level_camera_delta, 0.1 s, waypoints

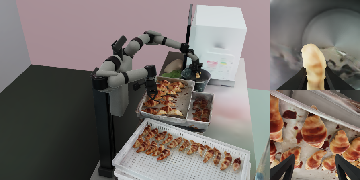R 106 985 1384, 13 99 10, -13 -8 99, 63. L 489 1104 1812, 23 94 -24, -93 28 24, 22. Base. Camera 1318, 0 56 83, 100 0 0

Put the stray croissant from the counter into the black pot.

R500500500499499500500 L501502499500500499498 B500500499
